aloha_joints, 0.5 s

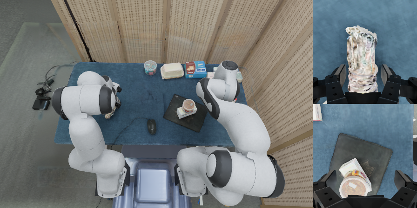R joints 2 -33 -17 -153 -11 121 46, 349 -350 260, 0 0 -100, -99 15 0, 85. L joints -8 15 10 -147 -8 162 -11, 448 273 27, 0 0 -100, -42 -91 0, 52. Camera -167 -13 1210, 47 -2 -88, -2 -100 1
[-0.148, 0.265, 0.173, -2.561, -0.144, 2.822, -0.193, 0.62, 0.030, -0.570, -0.296, -2.670, -0.185, 2.111, 0.809, 1.00]

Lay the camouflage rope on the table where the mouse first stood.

[-0.172, 0.091, 0.216, -2.580, -0.046, 2.672, -0.264, 0.82, 0.030, -0.570, -0.296, -2.670, -0.185, 2.111, 0.809, 1.00]
